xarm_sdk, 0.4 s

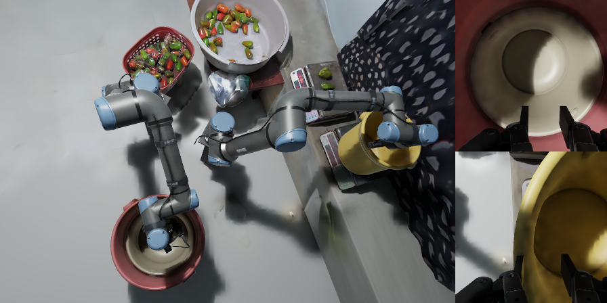R 186 -882 841, 16 8 -98, 67 -74 4, 39. L -600 -193 601, 1 0 -100, -51 -86 0, 33. Camera -548 -241 2000, 31 -3 -95, 41 -90 17
right.set_servo_cartesian([186.5, -882.0, 841.0, 177.4, -10.1, 42.6])
right.set_gripper_position(380)
left.set_servo_cartesian([-600.4, -192.8, 601.4, -179.9, -0.5, -30.6])
left.set_gripper_position(319)

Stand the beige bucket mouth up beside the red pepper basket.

right.set_servo_cartesian([176.4, -881.9, 883.9, 176.9, -10.0, 42.3])
right.set_gripper_position(385)
left.set_servo_cartesian([-600.5, -192.6, 601.4, -179.9, -0.5, -30.7])
left.set_gripper_position(327)
